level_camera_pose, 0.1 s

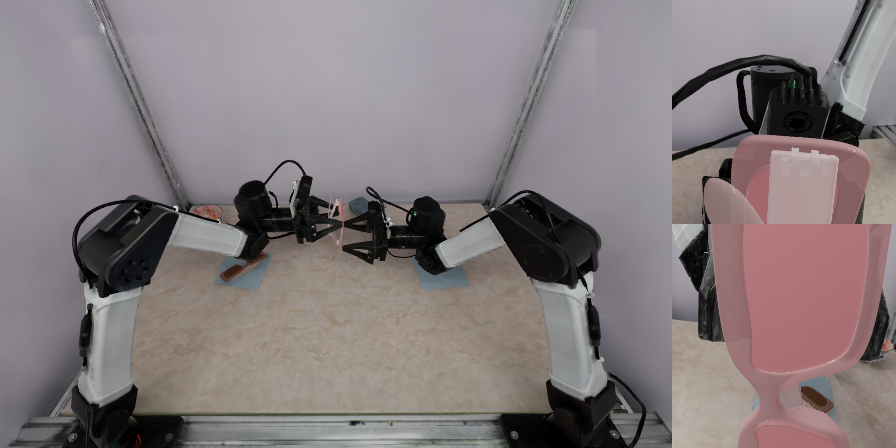R 20 480 533, -100 -2 3, 4 -16 99, 68. L -6 420 529, 100 -8 -6, -6 1 -100, 43. Camera 667, -1 64 77, 100 2 0
R505620383400498503504484599068 L498605382600492494494501400043

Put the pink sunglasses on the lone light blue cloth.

R503621384400500505505483598068 L498605382600492494494501400038
